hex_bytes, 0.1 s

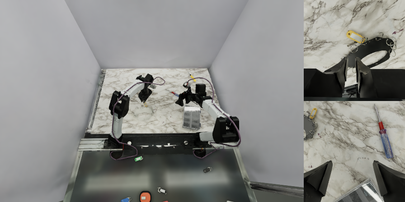R 232 832 494, -65 57 50, 70 20 68, 84. L -67 879 504, 6 100 8, 82 -1 -58, 14. Camera 952, 0 87 50, 100 0 0

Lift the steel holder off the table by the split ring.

80080080080080080000081782A8107F17CC81AD86
